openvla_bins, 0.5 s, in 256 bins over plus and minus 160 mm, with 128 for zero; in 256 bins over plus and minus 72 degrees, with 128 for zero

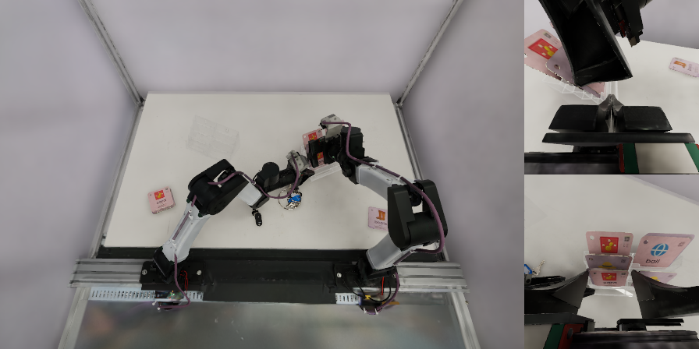R 209 -88 1029, -39 -39 83, 89 -40 22, 86. L 181 -8 1043, 91 -32 26, 41 80 -44, 0. Camera 941, -1 -50 -87

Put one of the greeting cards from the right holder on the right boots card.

126 118 117 128 128 128 204 128 128 128 128 128 128 0
